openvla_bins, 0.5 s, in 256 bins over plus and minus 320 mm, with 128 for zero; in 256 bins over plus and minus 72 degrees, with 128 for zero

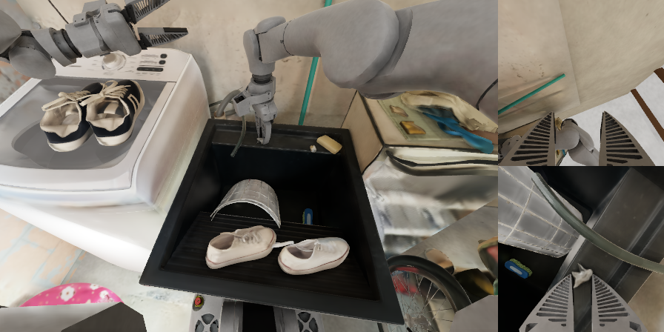R 55 -110 778, 7 61 79, -41 -70 58, 32. L -178 -375 496, 92 -37 13, 1 -33 -94, 80. Base. Head 0 51. Camera 546, -1 -64 -77

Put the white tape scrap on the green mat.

136 120 112 127 127 127 62 128 128 128 128 128 128 173 128 128 128 128 128
